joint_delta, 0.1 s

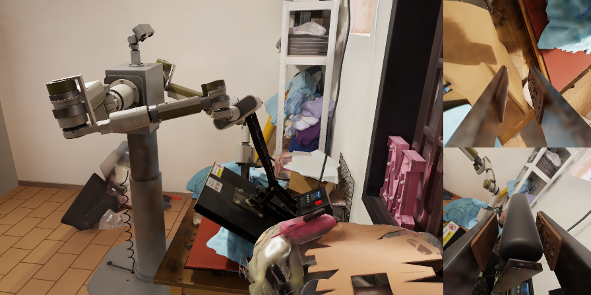R joints 11 14 -92 -15 -65 71, 498 -323 612, 19 96 -20, 82 -4 58, 42. L joints 20 75 -82 -81 57 -39, 489 5 187, 2 -45 -89, -43 -81 40, 22. Camera 532 -1494 905, -10 93 -34, 99 10 0

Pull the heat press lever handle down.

R484479478517507459499 L500500500500500500501
